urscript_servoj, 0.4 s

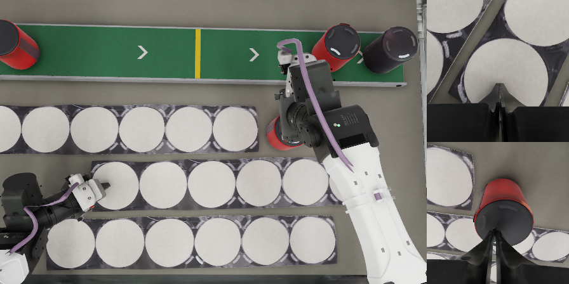R joints 16 115 103 -60 3 5, 414 -196 124, 30 5 -95, 17 -99 1, 5. L joints 1 86 26 8 47 45, 284 206 21, 43 -72 -54, -86 -51 0, 0. Camera 303 -12 878, 10 -3 -99, 1 -100 3
servoj([0.2708, 2.0011, 1.7939, -1.0392, 0.0510, 0.0837]) # right
rq_move(242) # right
servoj([0.0246, 1.4974, 0.4464, 0.1391, 0.8152, 0.7806]) # left
rq_move(255) # left

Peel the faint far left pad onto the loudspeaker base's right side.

servoj([0.2004, 1.9615, 1.8236, -1.0789, 0.0625, 0.1254]) # right
rq_move(255) # right
servoj([0.0211, 1.5070, 0.4419, 0.1291, 0.7811, 0.7788]) # left
